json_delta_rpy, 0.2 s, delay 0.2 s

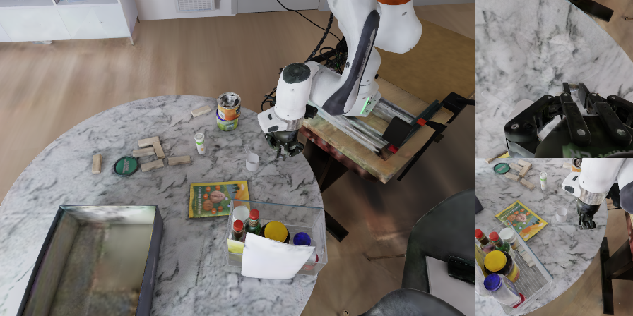R 400 21 50, -2 0 -100, -31 95 1, 19. Camera 914 383 842, -39 -46 -80, -76 65 0

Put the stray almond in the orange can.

{"arm": {"position": {"x": 1.8, "y": -32.3, "z": 19.1}, "rotation": {"roll": 0.0, "pitch": 0.0, "yaw": 0.1}, "grip": 0.00}}
